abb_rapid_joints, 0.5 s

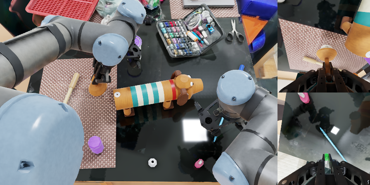R joints -43 -67 -146 -64 71 -71, 321 -289 88, 16 -29 -94, 88 47 0, 14. L joints -104 -107 -106 -73 114 55, 460 166 102, -15 46 -88, -96 -29 2, 15. Camera 1 -7 854, 48 3 -88, 1 -100 -2
T_ROB_R: MoveAbsJ [-43.4,-67.5,-145.5,-63.5,71.4,-71.0], vmax, fine, tool0;
T_ROB_R: g_MoveTo 13.5;
T_ROB_L: MoveAbsJ [-104.4,-107.4,-105.8,-73.4,114.1,55.3], vmax, fine, tool0;
T_ROB_L: g_MoveTo 14.8;

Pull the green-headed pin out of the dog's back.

T_ROB_R: MoveAbsJ [-38.6,-75.7,-158.9,-46.7,61.8,-67.0], vmax, fine, tool0;
T_ROB_R: g_MoveTo 27.7;
T_ROB_L: MoveAbsJ [-109.9,-119.9,-95.3,-86.0,124.7,42.9], vmax, fine, tool0;
T_ROB_L: g_MoveTo 29.0;
